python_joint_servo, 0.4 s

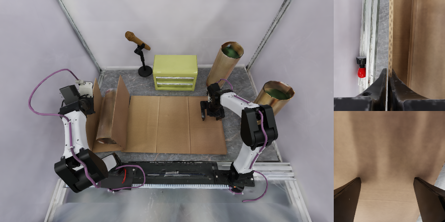R joints 16 109 73 -44 2 12, 333 -202 21, 17 2 -98, 8 -100 -1, 79. L joints 31 68 58 -37 4 26, 272 472 177, 62 29 -73, 16 -96 -25, 3. Camera -98 6 853, 49 7 -87, 8 -100 -3
right.servo_j([0.279, 1.910, 1.277, -0.765, 0.040, 0.214])
right.gripper.move(0.079)
left.servo_j([0.538, 1.186, 1.013, -0.638, 0.073, 0.449])
left.gripper.move(0.003)

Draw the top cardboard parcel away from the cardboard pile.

right.servo_j([0.276, 1.916, 1.251, -0.744, 0.045, 0.210])
right.gripper.move(0.080)
left.servo_j([0.624, 1.261, 1.028, -0.597, 0.139, 0.610])
left.gripper.move(0.000)
